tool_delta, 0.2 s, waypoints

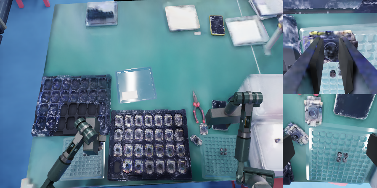R 347 1115 412, -1 100 -1, 100 1 7, 80. L -229 1164 344, 7 100 2, 1 2 -100, 15. Camera 1245, -2 89 46, 100 2 0

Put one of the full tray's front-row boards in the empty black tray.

R500500500 L432449502500496499493
